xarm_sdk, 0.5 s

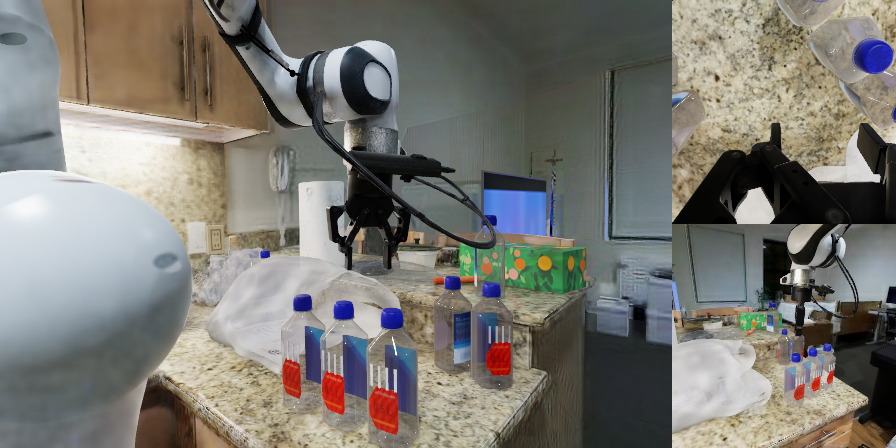R 461 49 110, 0 4 -100, -77 64 2, 61. Camera -57 -275 209, 80 60 -5, 60 -80 -2
arm.set_servo_cartesian([461.2, 49.0, 110.5, 178.8, 1.8, -129.5])
arm.set_gripper_position(609)

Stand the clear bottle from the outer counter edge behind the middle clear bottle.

arm.set_servo_cartesian([533.5, -17.3, 108.6, 180.0, 0.2, -138.8])
arm.set_gripper_position(618)
